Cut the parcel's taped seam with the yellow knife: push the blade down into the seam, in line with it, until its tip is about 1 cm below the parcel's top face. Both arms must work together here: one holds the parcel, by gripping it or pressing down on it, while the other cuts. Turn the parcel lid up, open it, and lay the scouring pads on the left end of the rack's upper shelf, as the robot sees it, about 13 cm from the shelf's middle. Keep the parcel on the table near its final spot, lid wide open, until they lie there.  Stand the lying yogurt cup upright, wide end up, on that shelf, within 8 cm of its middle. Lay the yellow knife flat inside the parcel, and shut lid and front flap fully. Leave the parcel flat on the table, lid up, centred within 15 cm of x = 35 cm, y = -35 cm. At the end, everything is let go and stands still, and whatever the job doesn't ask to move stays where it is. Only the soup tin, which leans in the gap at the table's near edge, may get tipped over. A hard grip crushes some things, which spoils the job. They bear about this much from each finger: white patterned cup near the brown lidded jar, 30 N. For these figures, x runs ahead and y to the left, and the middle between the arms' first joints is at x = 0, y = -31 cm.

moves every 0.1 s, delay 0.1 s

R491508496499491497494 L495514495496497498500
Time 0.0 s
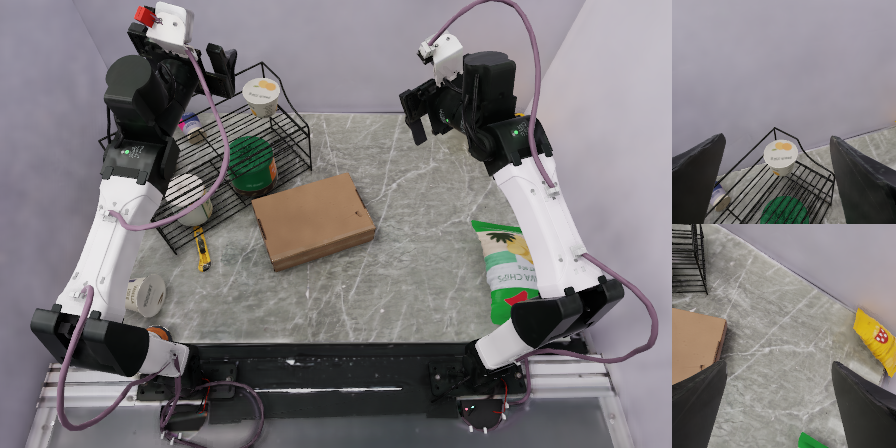C559 R542641404463540584585477548087 L447611409526486595596510475086

R483516493498482494494 L491528490492494496500
R471531487496470489485 L484554479485490493494
R463541482495461486489 L478565468482487490494
R458547480495456487481 L476570460482486490492
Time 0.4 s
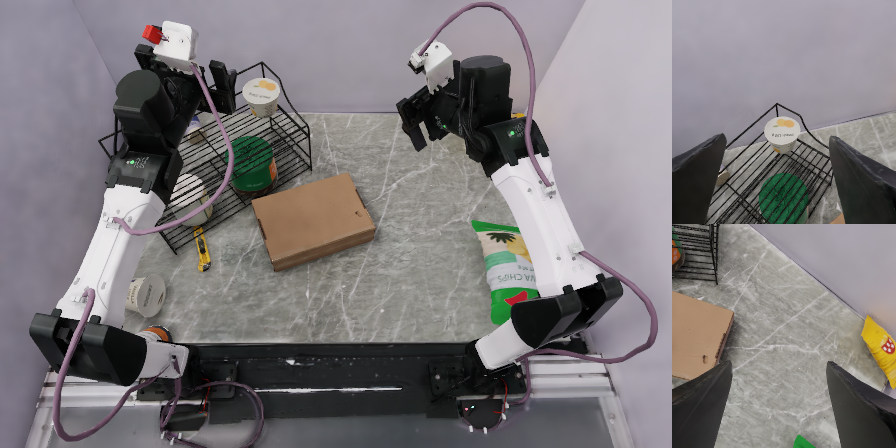C559 R538646403454544577575473560074 L445625408520497598598506480083

R456551481495454489488 L476569458482485490495
R454552481496453492479 L478571461483485491493
R454551479496453495487 L478574463482484492495
R452550478498452499478 L478577464483484494493
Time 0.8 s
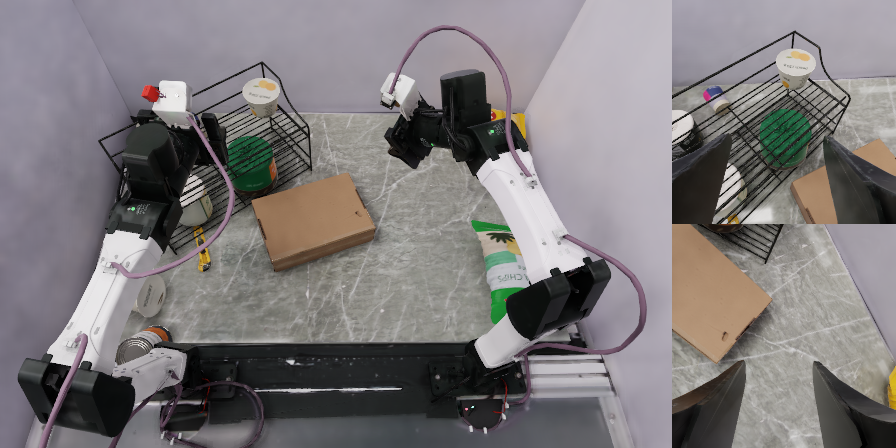C559 R528661399434555552543471586051 L438649395507516598600497493075

R452549476500452504487 L478577465483483495500
R451550475500453508478 L478575465485483496493
R452550474500453511486 L478574465485482496500
R449547477502455518478 L477573466487482497493
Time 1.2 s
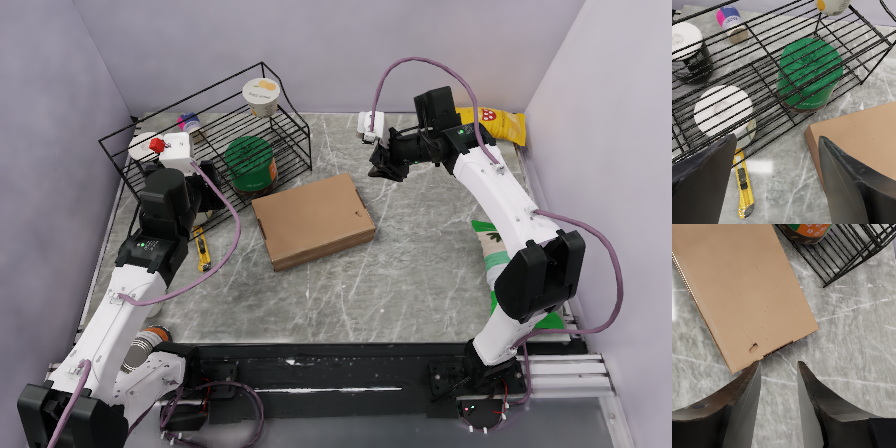C559 R516678394420557518504475597026 L431676383494535593599495509067

R448546478502457523486 L477572467488481498500
R460545480498468519482 L478572468489481500494
R471540485495478514492 L478571469490481501500
R483521488496487509500 L483560474491486501495
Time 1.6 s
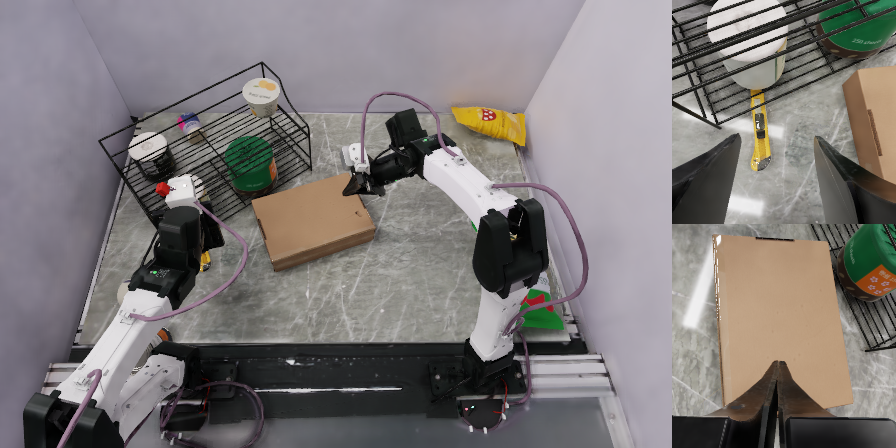C559 R503697390412546487474477594001 L425702372480550584597499524060

R490505491498492507500 L487548479493490501500
R494496492499495506500 L493521491499494500500
R494494492499496506500 L497505500503495499500
R495494492498496505500 L499495505505496499500
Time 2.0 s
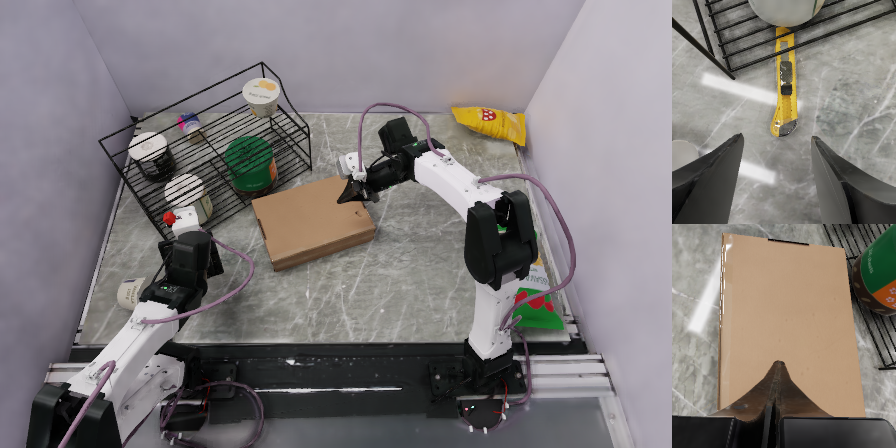C559 R501701389412544481469477592000 L422718364472560575595505531056

R495495492498496505500 L500493506505497499500
R496495493498497504500 L499494505504497499500
R498497494497498503500 L499495504503498499500
R499499496 L499496503503498499500
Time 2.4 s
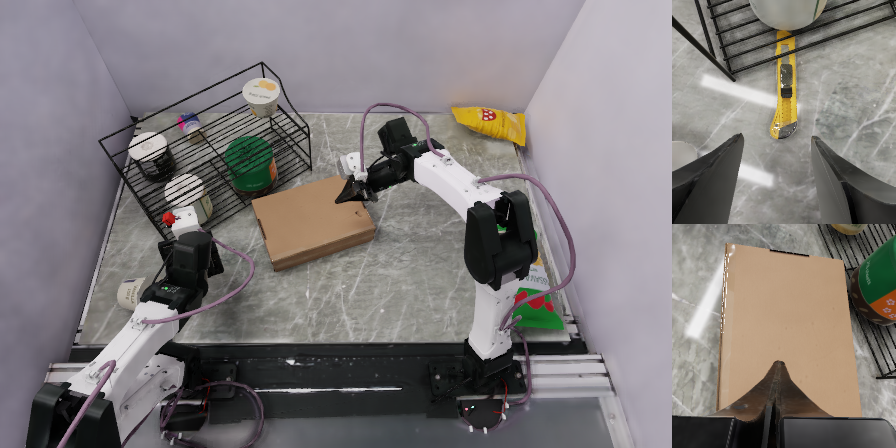C559 R500700388411540479467476591000 L421718364471558576594504533056

R500501497 L500496502
R501502498 L500497502
R502503499
R502503499
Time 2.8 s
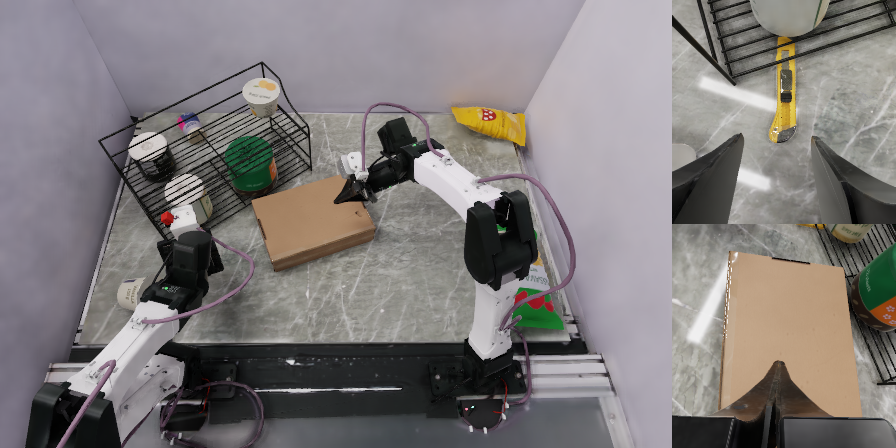C559 R499699387410538478467476591000 L421717365470557577594503535056

R501503500
R501502500
R501502501
R501502501
R501502501
R501502501
L500496510506501500500
L500493520511501501500
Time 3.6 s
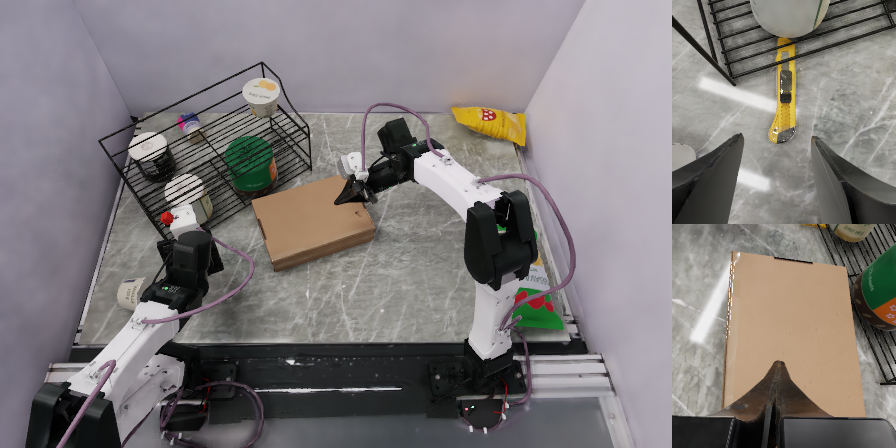C559 R500699387411539477467477592000 L421717365470557577594502535056

L499495529516501502491
L498499532519501503491
L494503530518501504488
L492503529518500504494
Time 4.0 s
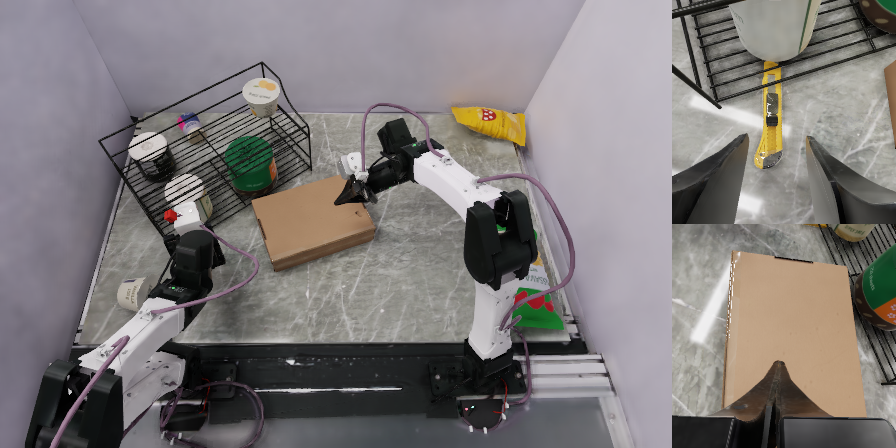C559 R500700387411539477467478592000 L422719371471548583594499533047

L492499527518500504491
L494498526517500503495
L494502522513501503495
L493505519509501502500
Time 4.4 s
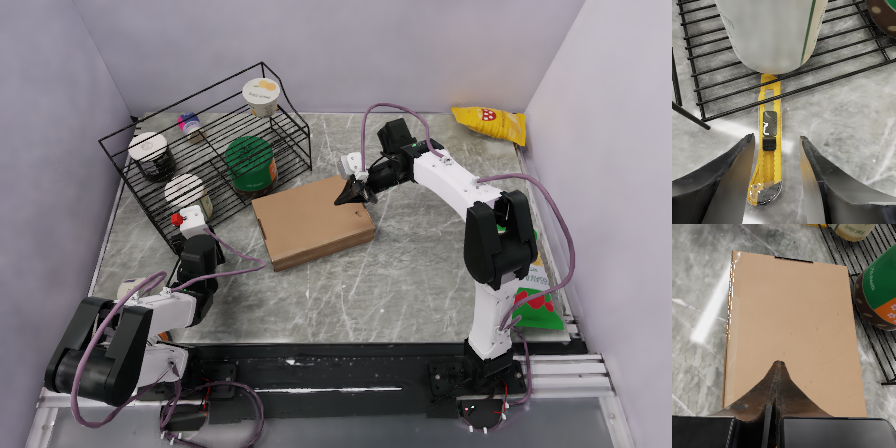C559 R500700387411539477467478592000 L421726377469541586594500534038

L493508515506501502500
L495510512503502501500
L497512506500502501500
L497513501498502501500
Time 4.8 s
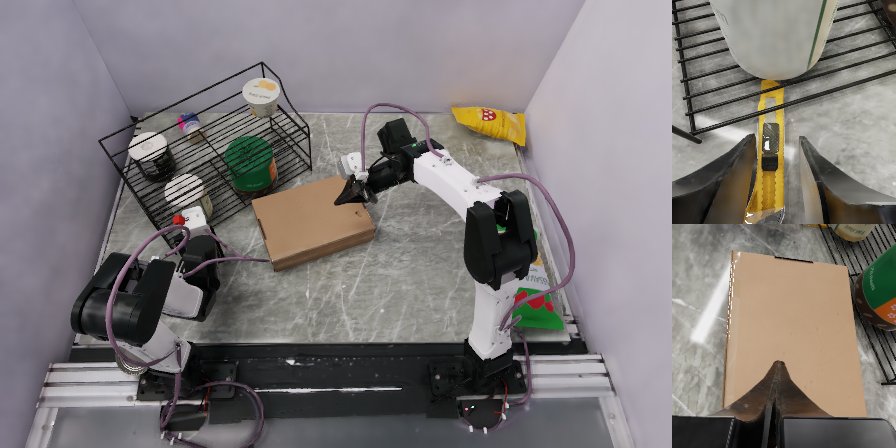C559 R500700387411539477467478592000 L419732381467540586594501535037

L498506501499502501463
L499502501500502501463
L499499501501502501477
L499499501501502501478
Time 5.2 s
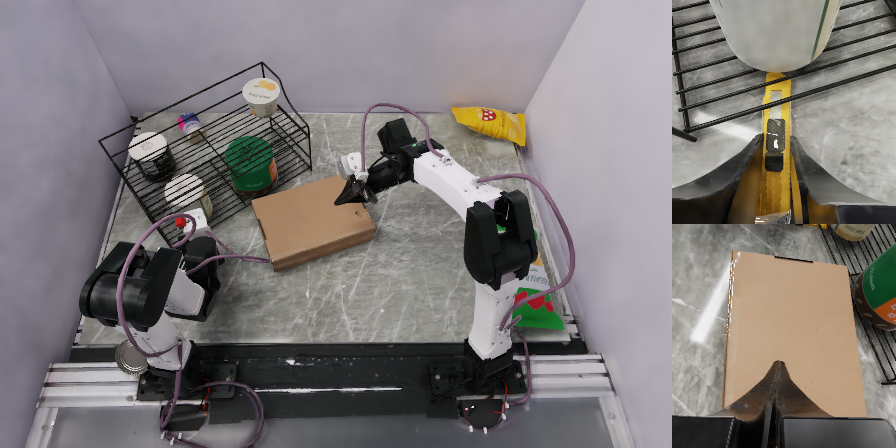C559 R500700387411539477467478592000 L418734381467541585594502535022

L499499501500502501478
L499499500500502501478
hold
hold
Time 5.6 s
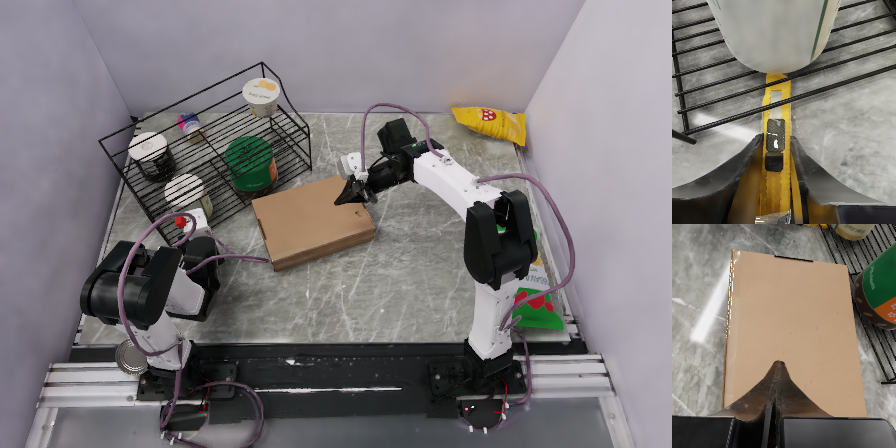C559 R500700387411539477467478592000 L418734381468541585594502534022

hold
hold
L504500492500498500490
L509500485500497500490
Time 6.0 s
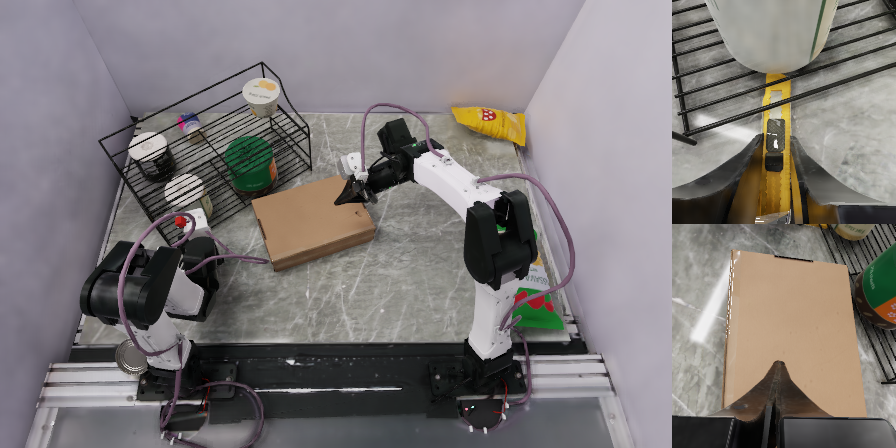C559 R500700387411539477467478592000 L418734381469541586594503533022

L513501479500497500490
L515501476499496500490
L513503474499495500490
L511504471498494500490
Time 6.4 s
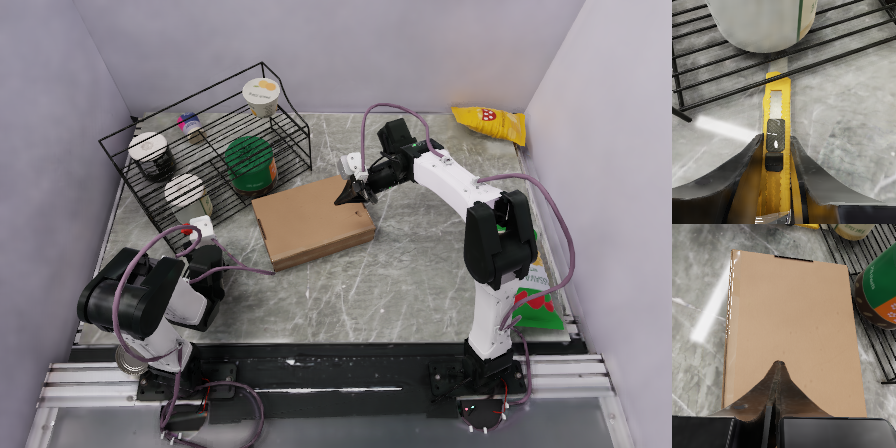C559 R500700387411539477467478592000 L423734376470540586595504532022

L511507466497493501490
L510507464496493502490
L505506463494493504490
L498506463491493506490
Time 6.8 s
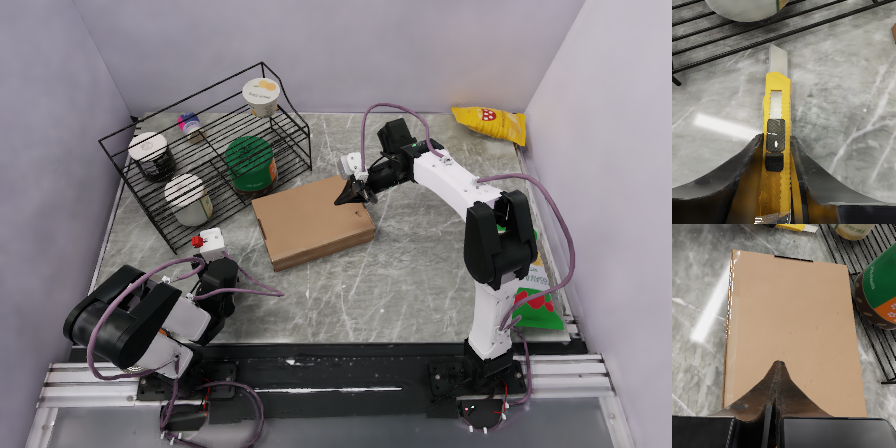C559 R500700387411539477467478592000 L430733368471540587595504530022

L490501466489493507490
L486498468487494508490
L486488474487495508490
L490477479487496507490
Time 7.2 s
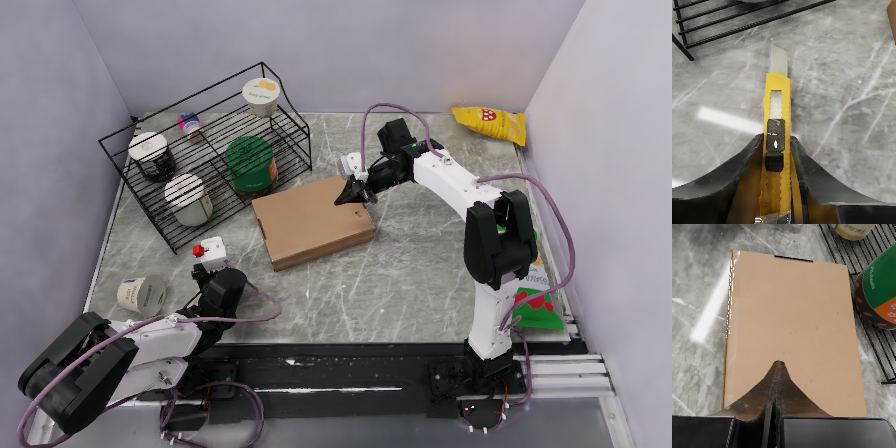C559 R500700387411539477467478592000 L431730361470543585595506531022

L494465480488496505490
L495459479487497504490
L507462477479502500490
L518466477470508495490
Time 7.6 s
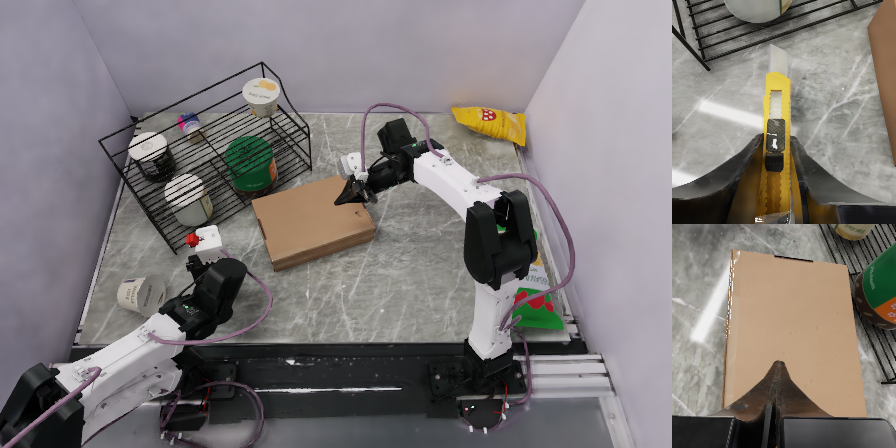C559 R500700387411539477467478592000 L432717359471547583595504531022

R499506502502500500500 L535473481462515490490
R498512505504500501500 L546480484456519486490
R498525507505500501500 L548486484454517483490
R497534510507500502500 L548487483453515481490
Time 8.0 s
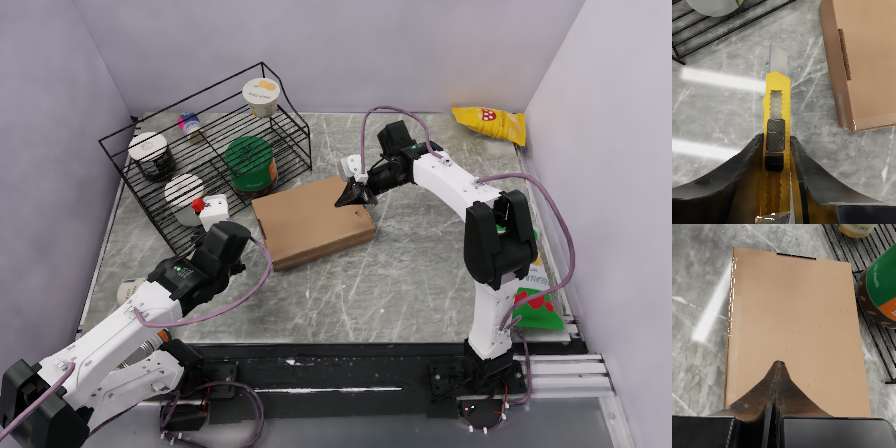C559 R500701386411539477467478592000 L442704359485566574598500519022

R498540509506500501500 L548485481454513479490
R498540507505500501500 L548480481455511477490
R498529506504500501500 L548480482455508476490
R498519505504500501500 L548480482455506475490
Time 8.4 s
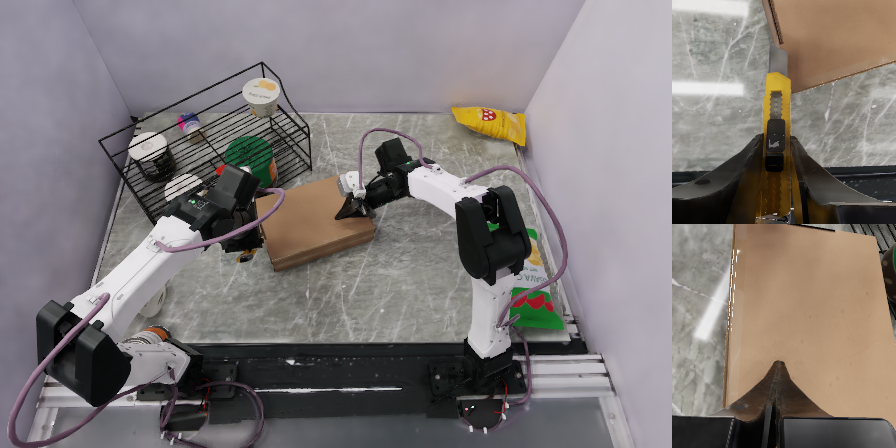C559 R500716386411540477467480592000 L459699362512591539598484508022

R498511506504500502500 L547481483455504473490
R498508506505500502500 L547480484456501472490
R498510504503500501500 L547481487457499471490
R499514502 L547481490458497471490
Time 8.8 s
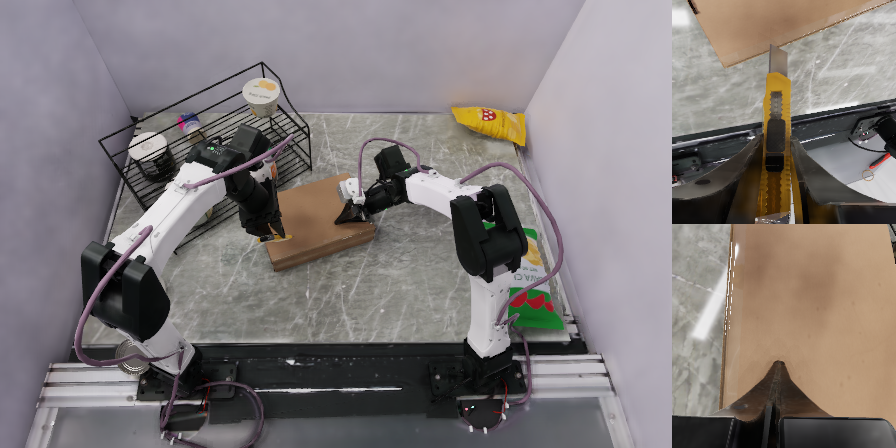C559 R500720386411539477467478592000 L473696365536593505592464513022

R500514502 L536494497468498478490
R501513502 L525506504478498485490
R502513501 L510517502485498493490
R502514501 L502522501490498498490
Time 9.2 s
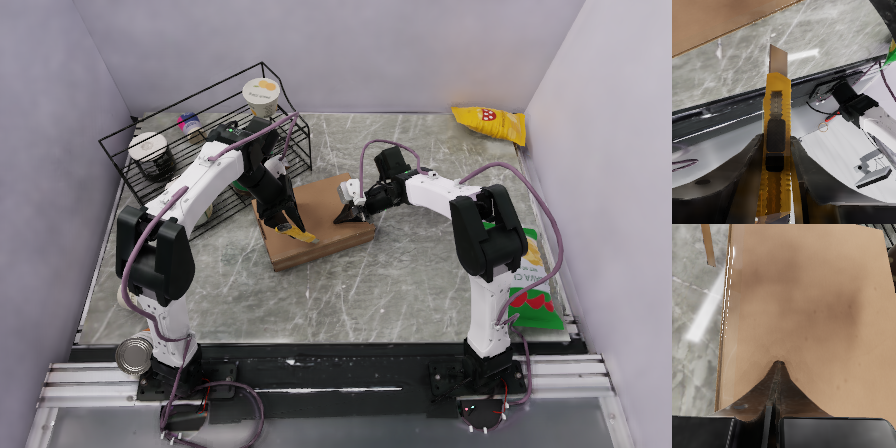C559 R500720386410538477467476591000 L482699367553583483584452525022

R502513501 L500515498493498500490
R502514501499501497500 L500510493492499500490
R502513501499501497500 L501504491492499500490
R502513501499501497500 L500502491492499500490
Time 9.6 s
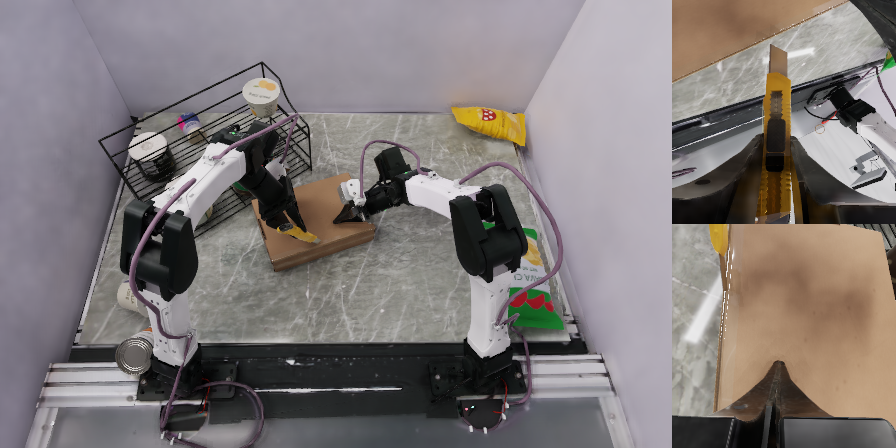C559 R499719386410537477467475591000 L483703370554583483583451526022

R503512500499501496500 L500502490492499500490
R503512501499502496500 L500502489491499501490
R503512501499502496500 L500502489491499501490
R504512501499502496500 L500501490492499501490
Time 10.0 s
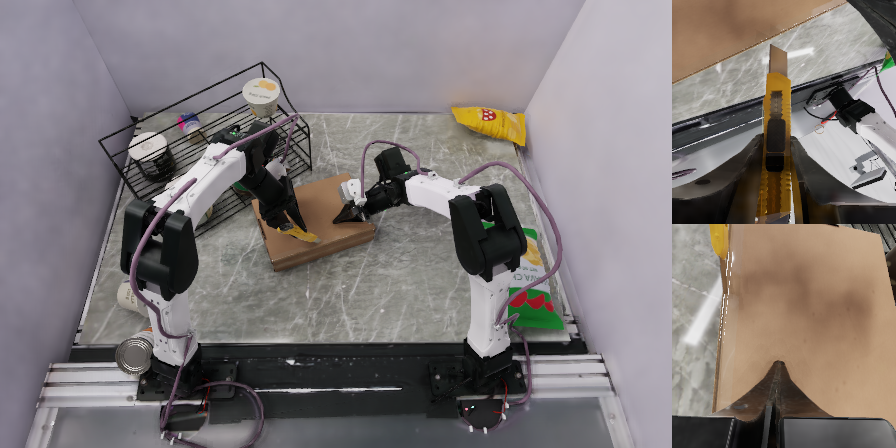C559 R499720386410536477467475591000 L483703370554582483583451526022

R504512501499502495500 L500499492495499500490
R504512501499502495500 L500498495
R504512500499502495500 L500498498
R504512501499502495500 L500498499
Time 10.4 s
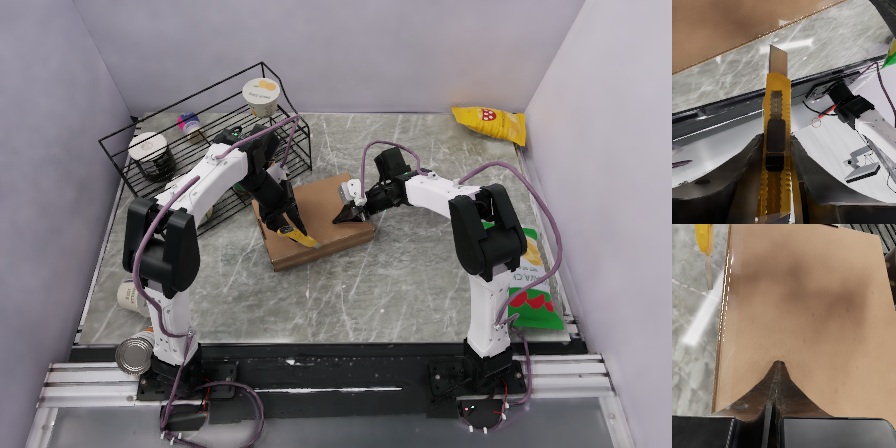C559 R499720386410536477467475591000 L483704368554581478583453530022

R504512501499502495500 L500497500
R504512501499502495500 L500498501
R504512501499502495500 L500498500
R504512501498502495500 L500498500
R504512501498502495500 L500498501
R504512501498502495500 L500497501
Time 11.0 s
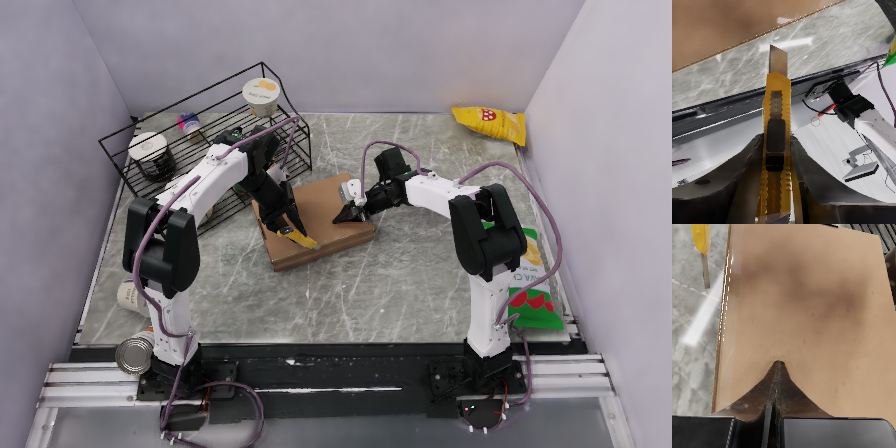C559 R499720386410536477467474591000 L483704367554581478583453531022

R504512501498502495500 L500497501
R504512501499502495500 L500497501
R504512501498502495500 L498497504
R504512501498502495500 L496498506501501500490
R504512501499502495500 L497499508
R504512501498502495500 L497501510
R504512501498502495500 L499502511
R504512501499502495500 L499505511
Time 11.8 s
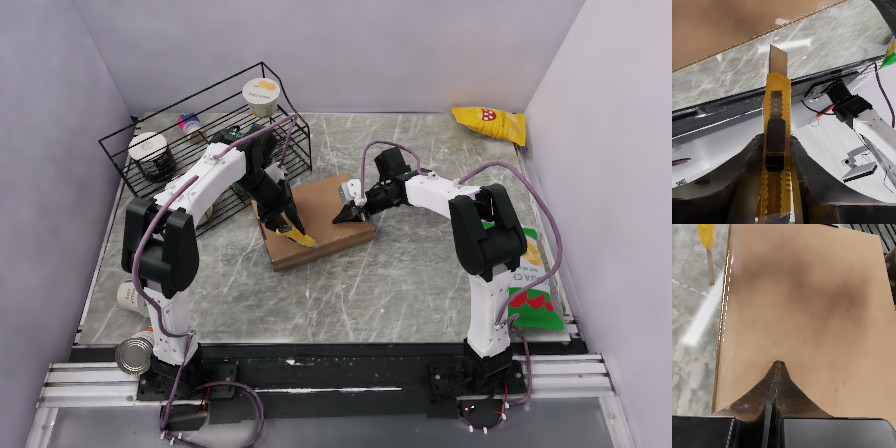C559 R499720386410536477467474591000 L482703368554581479583453531022

R504512501499502495500 L499509509
R504512500498502495500 L499512509
R504512501498502495500 L499511508
R504512501498502495500 L499511507
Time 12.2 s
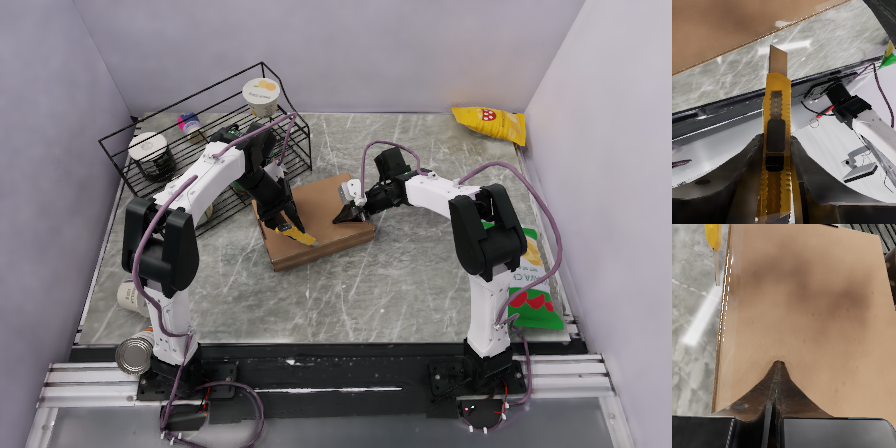C559 R499720386410536477467474591000 L482703369555581479582453531022

R504512501499502495500 L499510506
R504512501498502495500 L499510506
R504512501498502495500 L499510506
R504512501498502495500 L499510505
R504512501499502495500 L500508505
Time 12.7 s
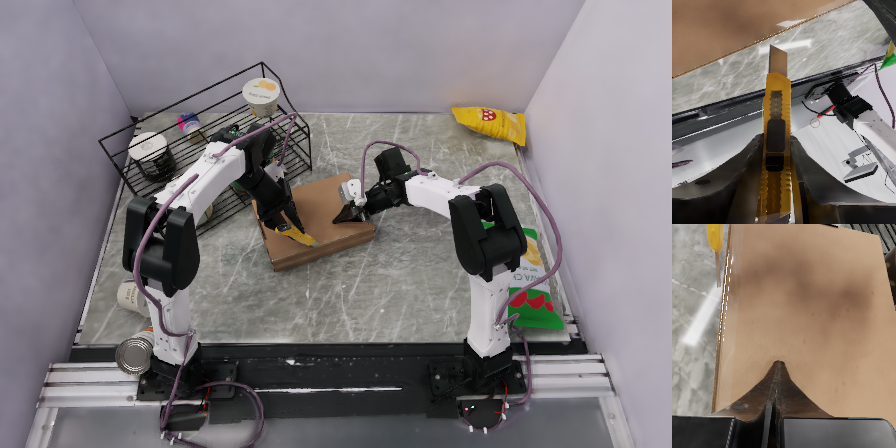C559 R499720386410536477467474591000 L482704369554581479583453531022

R504512501498502495500 L500503504
R504512501498502495500 L501499504
R504512501498502495500 L501498503
R504512501498502495500 L501498503
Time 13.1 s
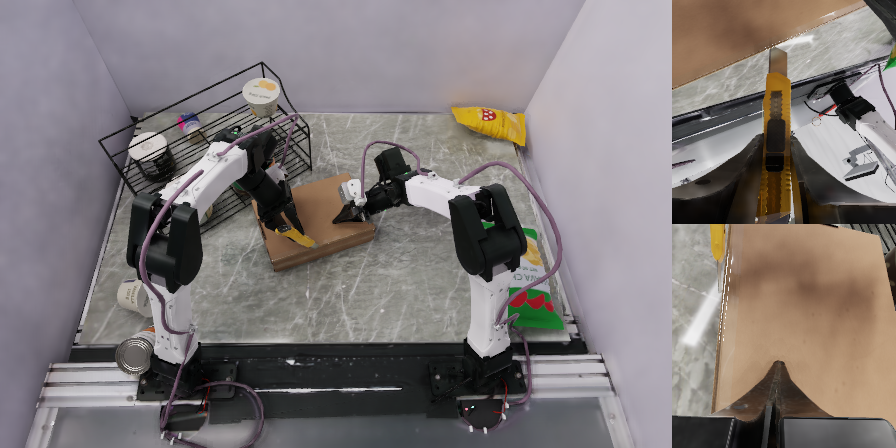C559 R499720386410536477467474591000 L481706369554581476583454531022

R504512500498502495500 L500499503
R504512500498502495500 L501499503
R504512500498502495500 L501499503
R504512501499502495500 L500499503
R504512500498502495500 L500499503
R505512500498502495500 L500500501
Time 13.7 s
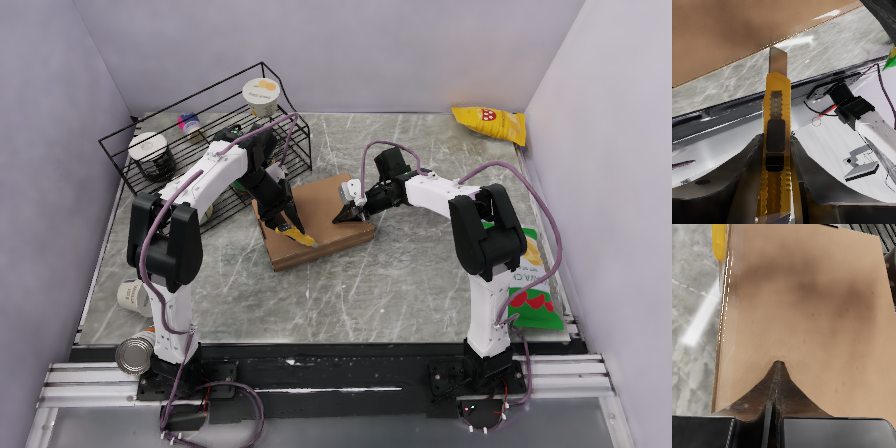C559 R499720386409536477467474591000 L482706370554581477583453530022

R505512500498502495500 L499502498
R505512500498502495500 L499502497
R504512500498502495500 L499502497
R504512500498502495500 L498501500
R504512500498502495500 L498501502
R504512500498502495500 L498501504
R504512500498502495500 L497501505
R504512500499502495500 L497502506
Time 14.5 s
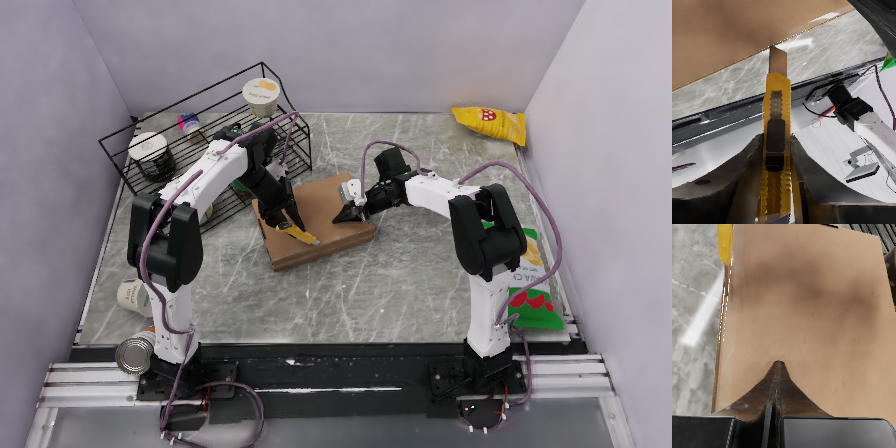C559 R499720386409536477467474591000 L482705371554581478583453530022

R504512500499502495500 L497503507
R505512500498502495500 L498506508
R505512500498502495500 L498509508501499500490
R505512500498502495500 L497511507
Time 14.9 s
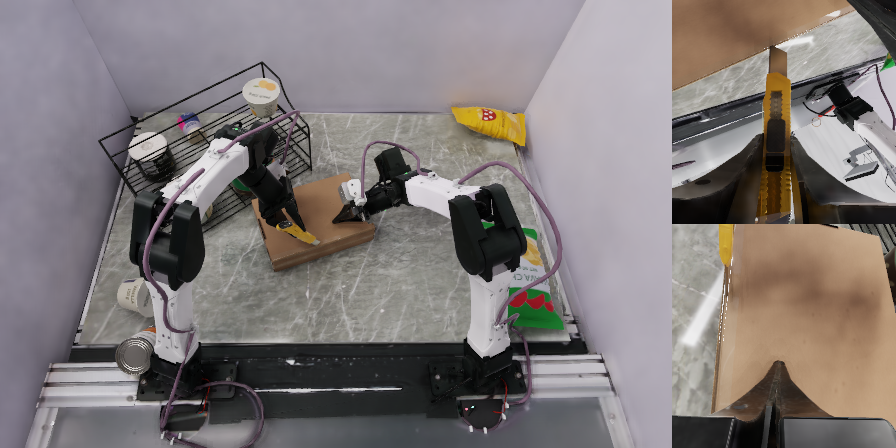C559 R499720386409536477467474591000 L482705371554581477583453530022

R504512500498502495500 L497513506
R504512500498502495500 L497512506
R504512500498502495500 L497512506
R507504497496502494500 L497507502
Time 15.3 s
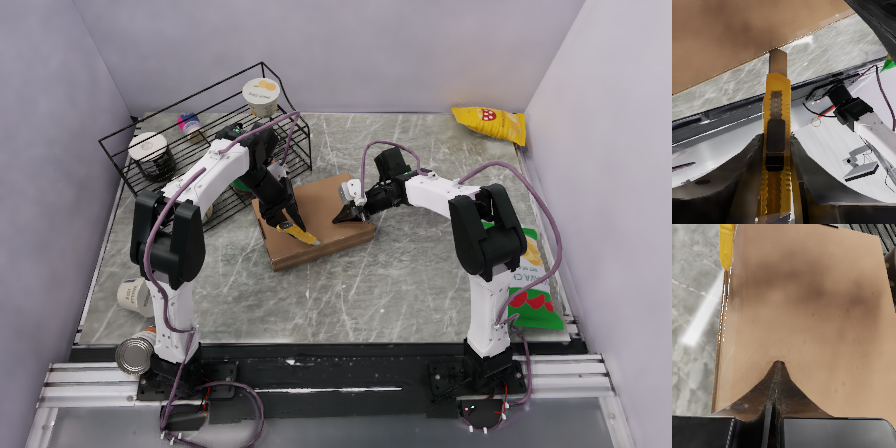C559 R499720386409536477467474591000 L482706371554581477583453530022

R510495494494501493500 L499504499
R513476494492502492500 L498504499
R514456493491503492500 L498503500
R512451499483516490514 L498502500
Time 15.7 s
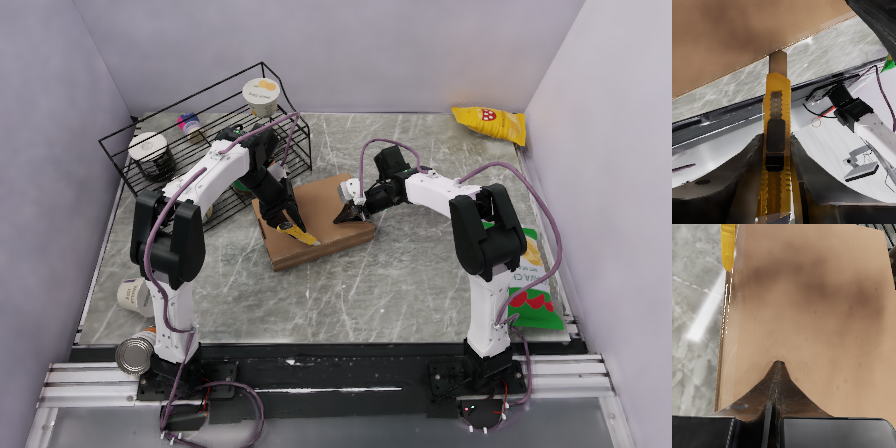C559 R500719386411540476466479592000 L482707371555581477583453530022

R508445507479528490508 L498501499
R507447507473540488513 L498501499
R507451502469547486500 L498501499
R507461494466550486513 L498501500
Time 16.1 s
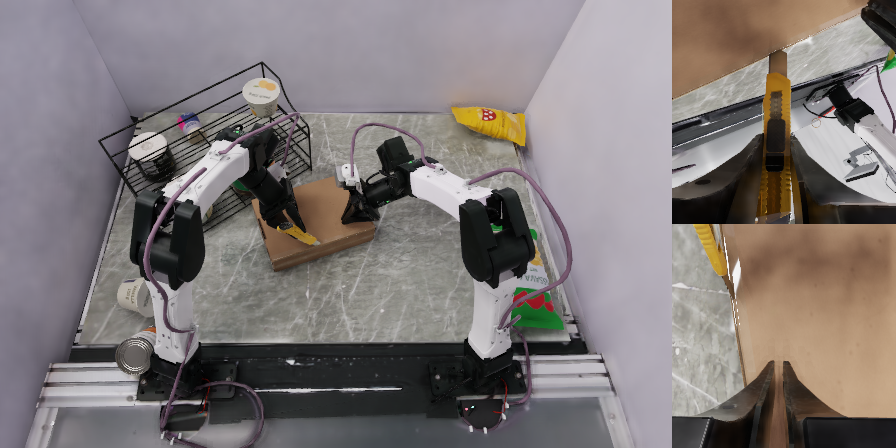C559 R505715386415551487489507599011 L482707371555581477583452530022

R506468490465550486509 L498501500
R500465496468552498514 L498501500
R497459504473555508509 L498501500
R499460504477558515513 L498501500
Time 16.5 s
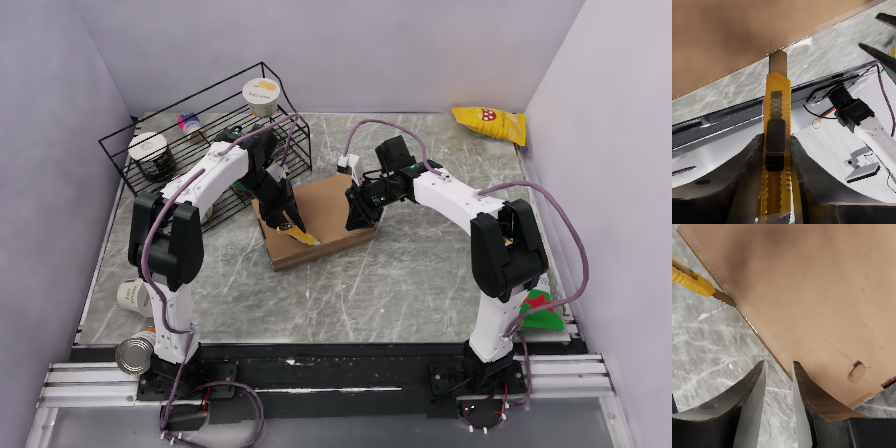C559 R508715382425566504538538584026 L482707371555581478582452529022

R497458506480560518508
R498459507482560519513
R497460507483560519509
R495456510486557529513
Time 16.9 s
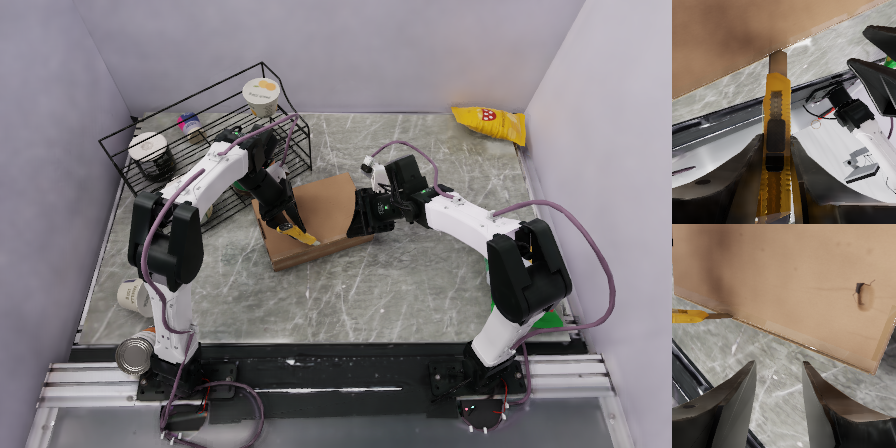C559 R512716378433569528574556538041 L482707371555581478582452530022

R493451512490555538508
R495452513493554545513
R496451514495554548508
R497453513496554548512
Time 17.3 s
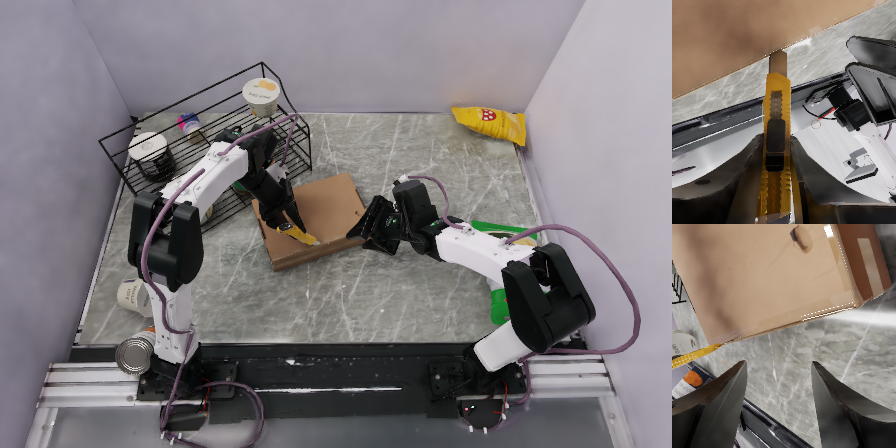C559 R514718374442565549568572484056 L482707371555581478582452530022

R500456511497554547507
R499463506499540536509
R498470501502526525505
R497467507506514518500
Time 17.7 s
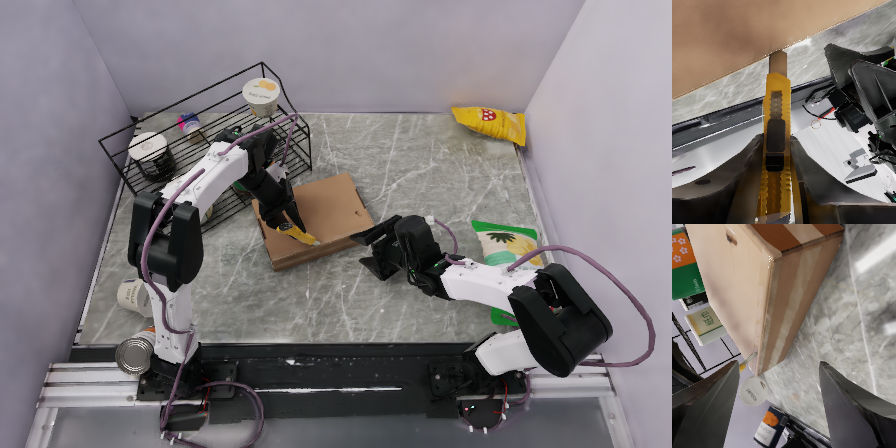C559 R515721370453559566533581451068 L482707371555581478582452530022

R494464510508508514500
R492461512510504512500
R491460511510502511500
R490461510510501510500
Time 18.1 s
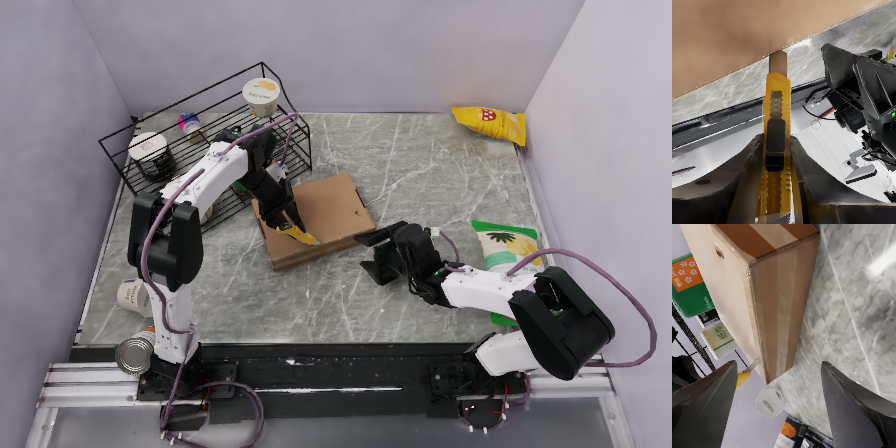C559 R517722370457559569524581446069 L482707371555581478582452530022

R490462509510500510500
R491465508509499509500
R493474507507499506500
R495485504504499504500
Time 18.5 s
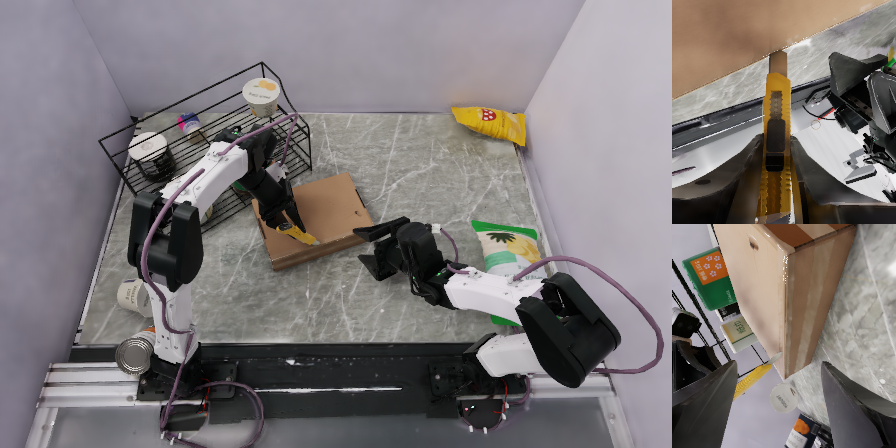C559 R515716371455552572519585450069 L482707371555581478582452530022

R496492503
R497495502
R497497501
hold
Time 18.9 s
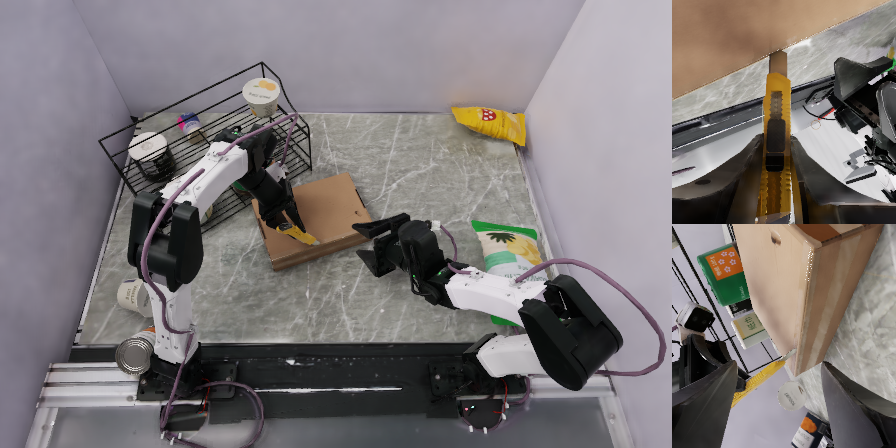C559 R514712372453548574516587454069 L482707371555581478582452530022

hold
R501503499
R501503500
R501503500
R500503499
R500503499
R501503499
R501503500
R501503500
R498504504501500500500
R496504508503500502500
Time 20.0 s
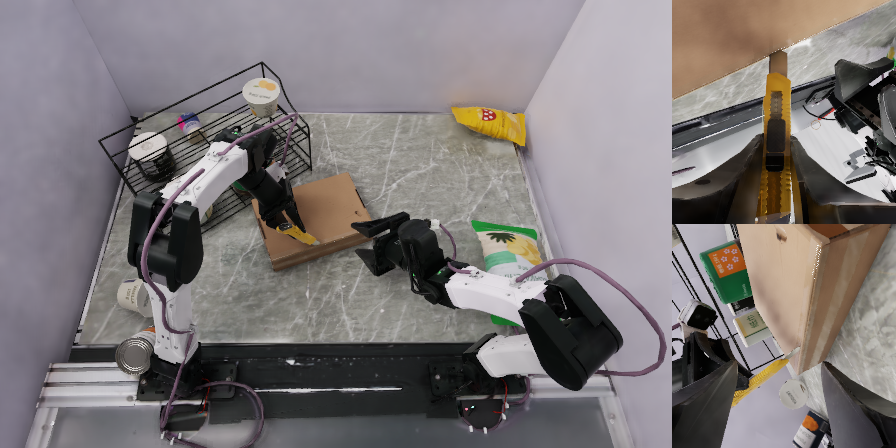C559 R514711372452547574516587454069 L482707371555581478582452530022

R493513513505500503500
R492519516506500503500
R495524511504500502500 L504501496
R500527505502501500500 L508503492
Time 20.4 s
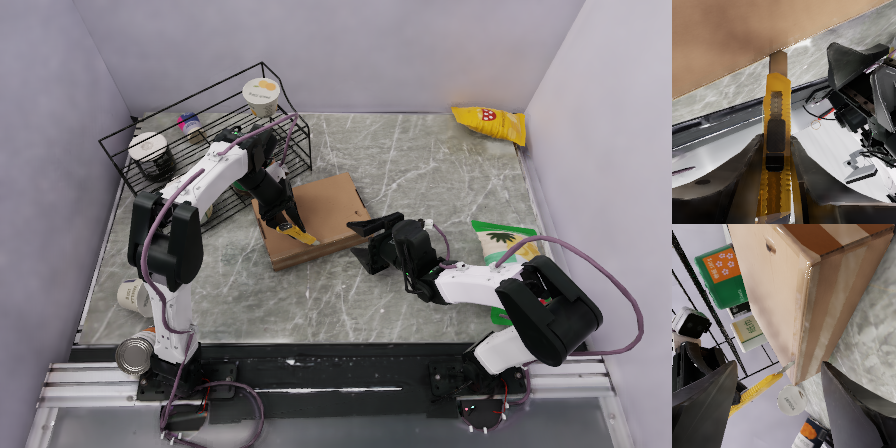C559 R512716375452546574515588455069 L482707371555581478582452530022

R504526499500501499500 L510504486
R507527496498501498500 L512504481
R507521495498500498500 L512505477
R507514495 L514505473497501500490
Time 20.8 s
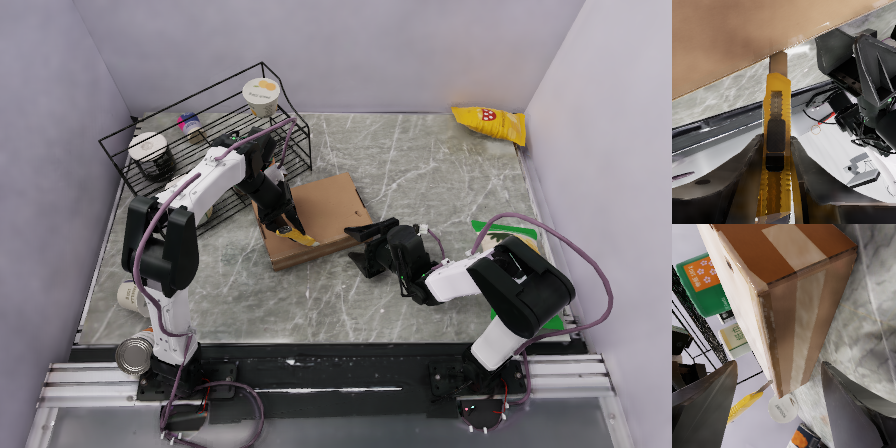C559 R511725376452548574516587454069 L481708370554582482583452530022

R506506496 L508492473494502499490
R506505497 L502474476494502498490
R507509495500501499482 L492450482496502497490
R507512493500501499482 L485435482497503496490
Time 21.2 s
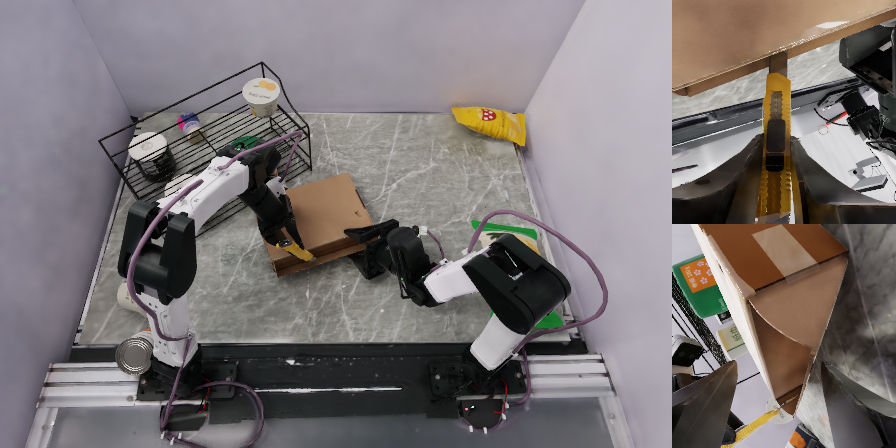C559 R511726376452547574515587454067 L480710362549584477586459532022

R507516491498501498468 L482443503516505501490
R506517491497500498480 L480460520534508506490
R507519490493500496475 L480477524543510510490
R509524487488500494488 L481486528547511512490
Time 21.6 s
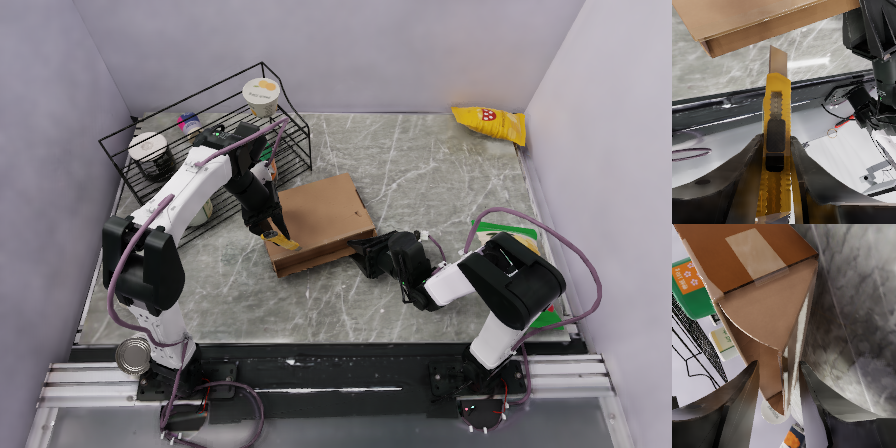C559 R512729374452549573517587453032 L473697363543590489589461524022

R509522487486500493481 L480494530546509513490
R508521487484500492489 L482498531545507514490
R504508495488501495481 L483499534546505513490
R500495503493501498488 L484497536548503513490
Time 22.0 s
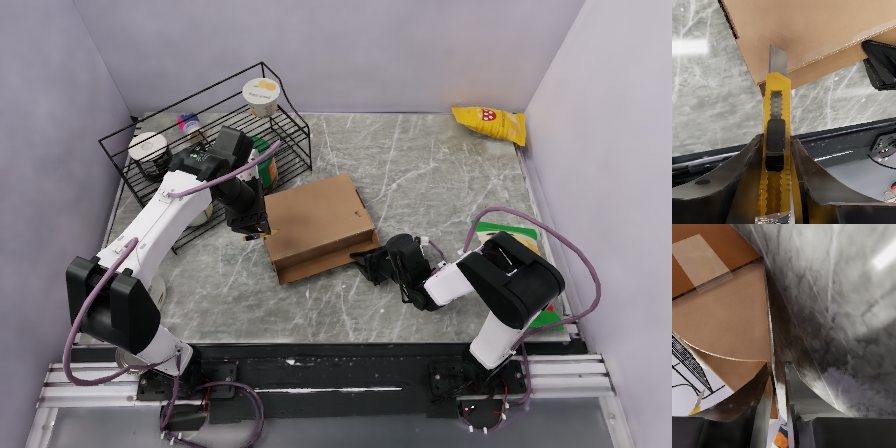C559 R513735371455559567521580444010 L462697368526594524596472505022

R500493503496501498493 L484496537549500512490
R505506495494500496500 L484493539551498512490
R504503496496500497500 L484494539550495511490
R504503497497500497500 L484494539550492510490
